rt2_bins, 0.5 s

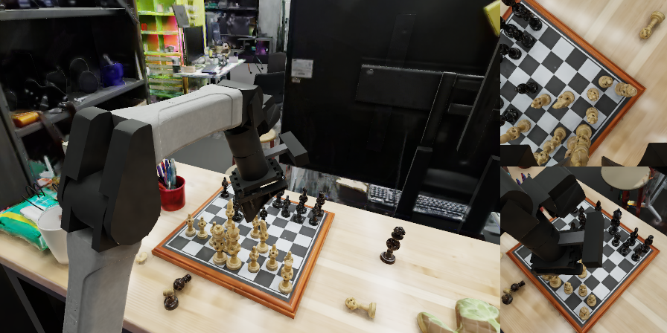R 386 -62 179, 22 -23 -95, -81 -59 -4, 36. Camera -73 -256 566, 81 33 -49, 39 -92 3

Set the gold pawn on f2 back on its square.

0 119 106 114 109 57 196 134
